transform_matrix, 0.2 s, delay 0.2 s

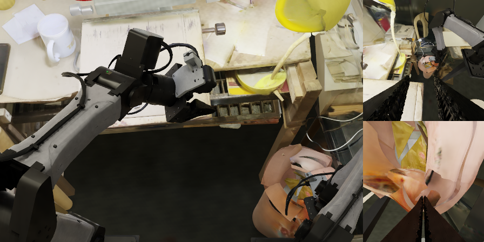R 182 -393 -315, 7 -17 -98, 18 -97 18, 4. L 281 -24 191, 14 -83 -54, -99 -15 -3, 49. Camera -114 7 854, 46 3 -89, 2 -100 -2
right matrix: 0.982 0.177 0.072 0.182 0.187 -0.967 -0.175 -0.393 0.039 0.185 -0.982 -0.315; gripper: 0.004
left matrix: 0.060 -0.988 0.145 0.281 -0.538 -0.154 -0.829 -0.024 0.841 -0.028 -0.541 0.191; gripper: 0.049

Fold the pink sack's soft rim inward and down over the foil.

right matrix: 0.941 0.287 0.179 0.198 0.305 -0.949 -0.080 -0.361 0.147 0.130 -0.981 -0.269; gripper: 0.005
left matrix: 0.060 -0.988 0.145 0.281 -0.539 -0.154 -0.828 -0.024 0.840 -0.028 -0.541 0.190; gripper: 0.050
